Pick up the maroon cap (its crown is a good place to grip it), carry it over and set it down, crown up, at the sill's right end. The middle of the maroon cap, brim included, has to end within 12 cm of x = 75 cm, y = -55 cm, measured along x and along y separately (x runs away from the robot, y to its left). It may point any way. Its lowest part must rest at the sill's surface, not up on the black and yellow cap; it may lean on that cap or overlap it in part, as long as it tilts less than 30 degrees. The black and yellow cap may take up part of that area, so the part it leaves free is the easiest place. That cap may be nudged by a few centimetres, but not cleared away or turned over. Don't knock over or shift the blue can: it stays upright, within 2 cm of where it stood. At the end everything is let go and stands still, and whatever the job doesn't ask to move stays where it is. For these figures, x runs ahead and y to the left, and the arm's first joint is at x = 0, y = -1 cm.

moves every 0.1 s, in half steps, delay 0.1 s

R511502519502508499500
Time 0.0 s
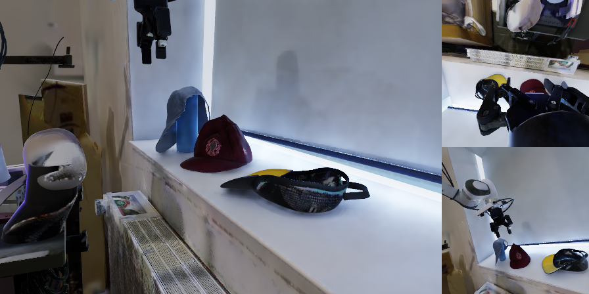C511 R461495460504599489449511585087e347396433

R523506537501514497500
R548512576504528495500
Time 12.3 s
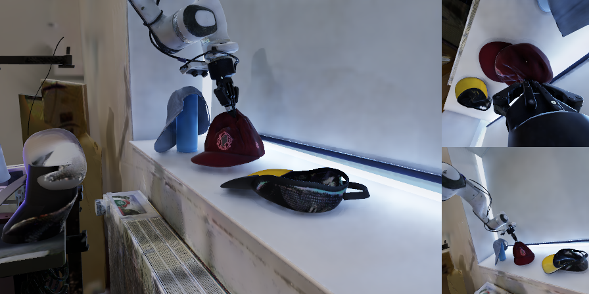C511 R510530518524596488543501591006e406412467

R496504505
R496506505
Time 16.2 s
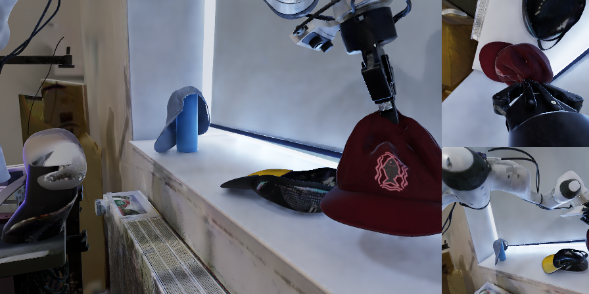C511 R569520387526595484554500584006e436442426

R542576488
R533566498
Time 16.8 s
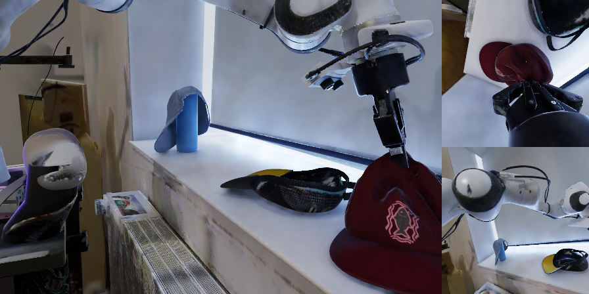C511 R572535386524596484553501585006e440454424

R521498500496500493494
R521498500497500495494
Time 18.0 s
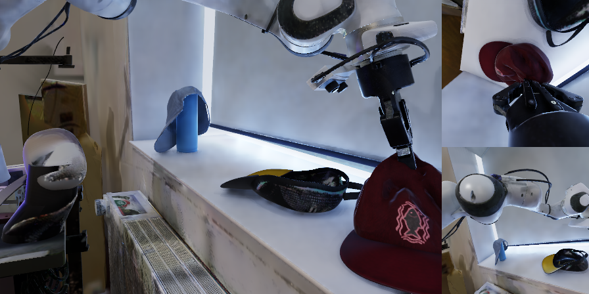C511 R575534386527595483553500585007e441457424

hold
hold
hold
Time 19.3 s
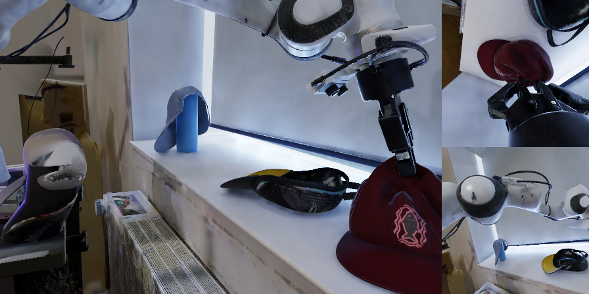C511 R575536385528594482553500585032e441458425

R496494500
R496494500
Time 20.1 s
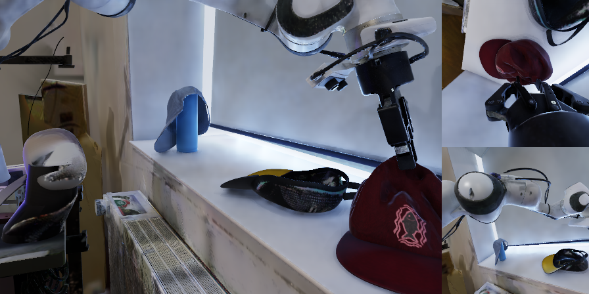C511 R575529385529594482553500585058e439452425

R470392524501500502534
R464396525500500504525
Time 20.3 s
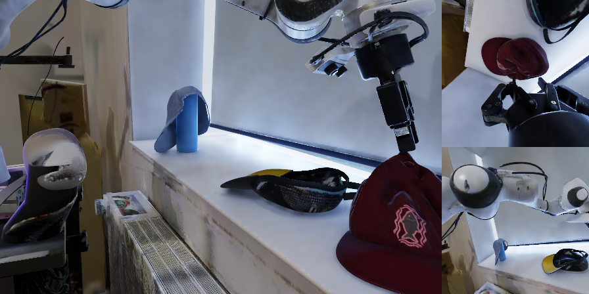C511 R574520386530594482553499585077e437447426

R463420521501500506515
R468444516501500506506
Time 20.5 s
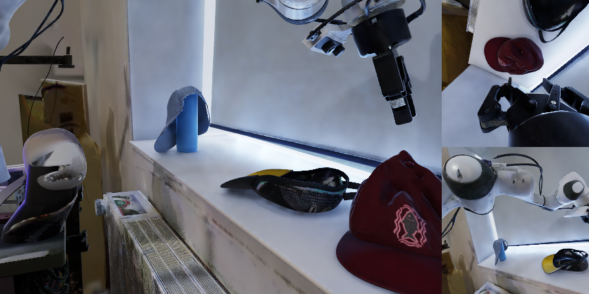C511 R572513388530594482553499585087e435442427

R475474509501500506500
R482494505501500506500
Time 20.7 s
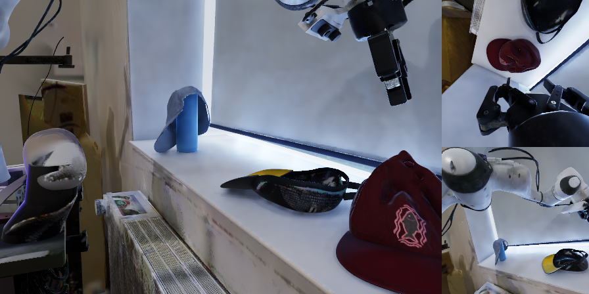C511 R571510388529594482553499585087e434439427

R487506505501500506500
R491508505
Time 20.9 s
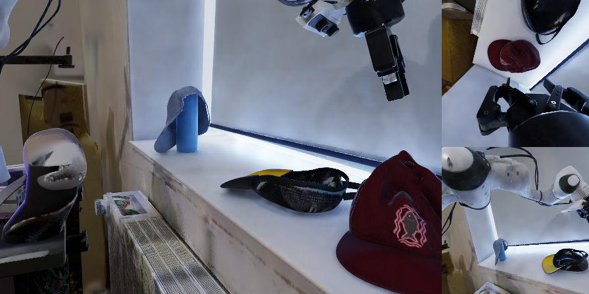C511 R570510388529594483553499585087e434439427

R493506504
R496502505
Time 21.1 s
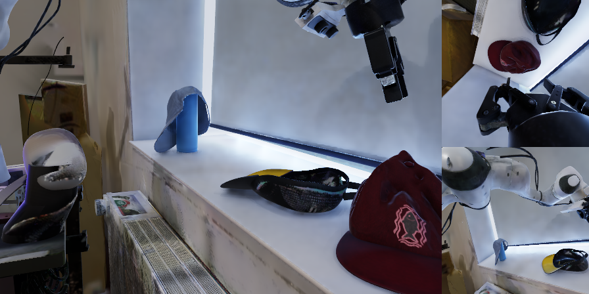C511 R570511388528594483553500585087e434438427

R497500504
hold
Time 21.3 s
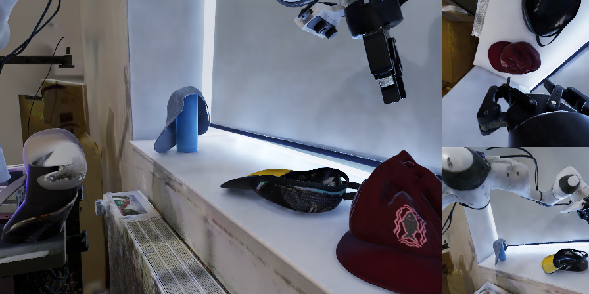C511 R569511389527595483553500585087e434438427

hold
R503496498
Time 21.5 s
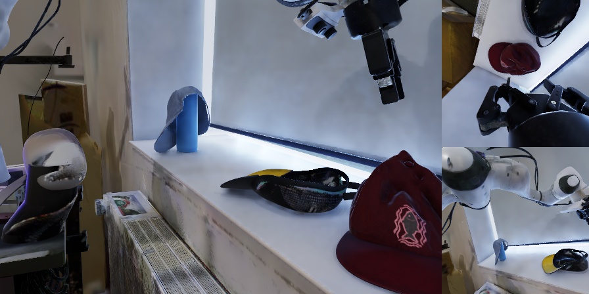C511 R569511389527595483553500585087e434438427

R503498498
R503498498
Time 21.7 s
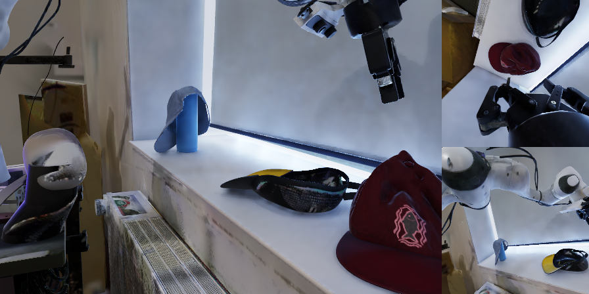C511 R569511389527595483553500585087e434438427

hold
R504502500
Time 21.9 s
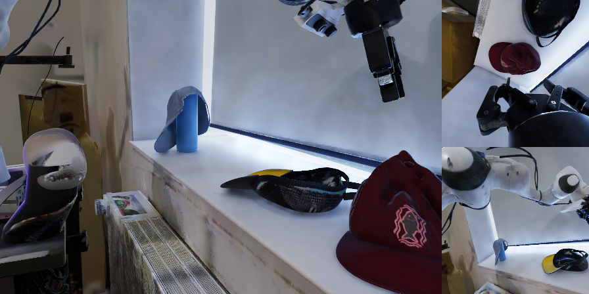C511 R569510389527595483553501585087e434438427

R503504501
R503504501
R503504501
R503504501
R503504501
R503504501
R503504498
R504502500
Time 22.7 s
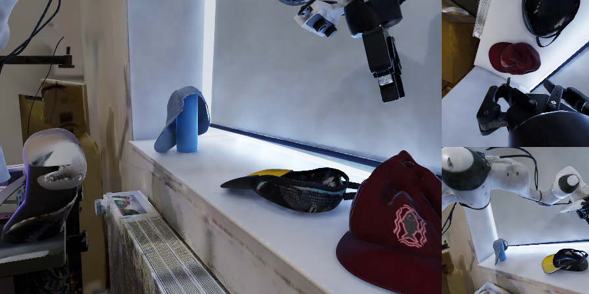C511 R569511389527595483553501585087e434439427

hold
hold
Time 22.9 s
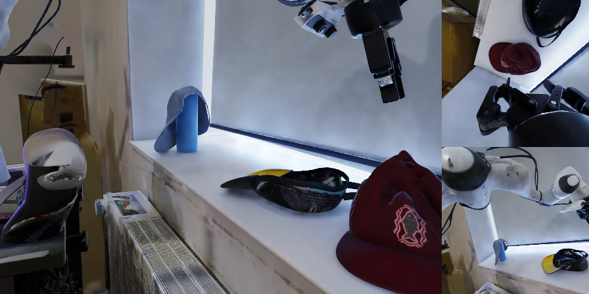C511 R569511389527595483553501585087e434439427

hold
hold
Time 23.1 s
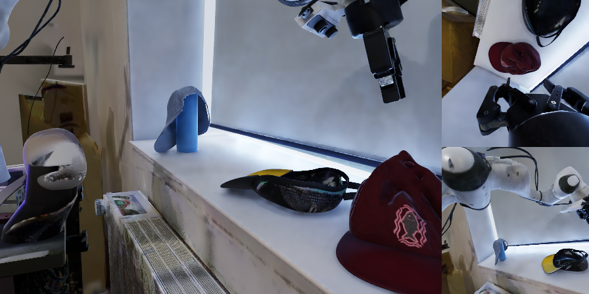C511 R569511389527595483553501585087e434439427

hold
hold
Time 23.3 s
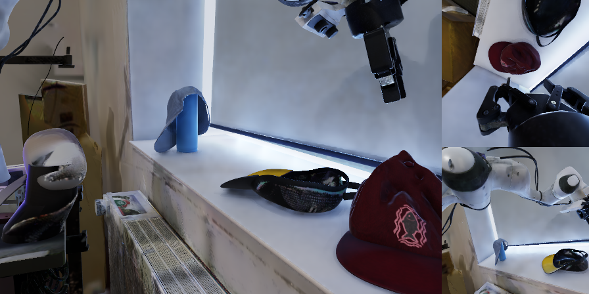C511 R570511389527595483553501585087e434439427

done
